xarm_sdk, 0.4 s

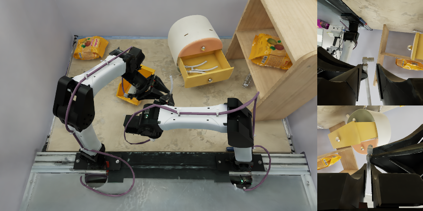R 212 2 213, 80 -21 -56, 38 90 22, 7. L 233 19 192, -31 -70 -64, 95 -27 -17, 33. Camera -168 31 879, 46 1 -89, 1 -100 -1
right.set_servo_cartesian([211.5, 2.4, 212.9, 158.3, 53.1, 139.2])
right.set_gripper_position(70)
left.set_servo_cartesian([233.3, 19.2, 192.3, -165.4, 48.7, 85.2])
left.set_gripper_position(312)

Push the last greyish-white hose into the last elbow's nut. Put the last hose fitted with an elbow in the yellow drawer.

right.set_servo_cartesian([262.6, -53.8, 270.7, 159.3, 35.4, 127.8])
right.set_gripper_position(0)
left.set_servo_cartesian([235.2, 106.7, 167.5, -164.7, 46.6, 86.1])
